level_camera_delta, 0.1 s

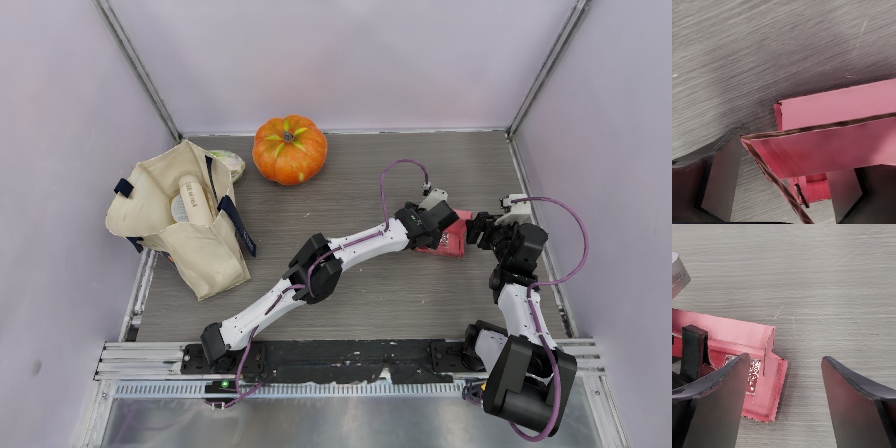R 361 828 480, -7 29 95, 100 7 5, 60. L 219 940 511, 21 75 63, 94 3 -35, 65. Camera 962, -2 87 50, 100 2 0

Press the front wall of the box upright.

R500514494495502502501 L493512494496501504499
